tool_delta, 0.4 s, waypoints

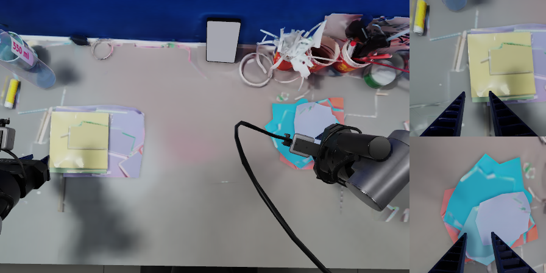R 293 781 50, -11 98 18, 25 -15 96, 37. L -353 759 22, 4 89 45, 100 -2 -5, 37. Camera 852, 3 100 9, 100 -3 0

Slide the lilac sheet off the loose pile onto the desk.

R484505511519475471499 L477490525504487495499
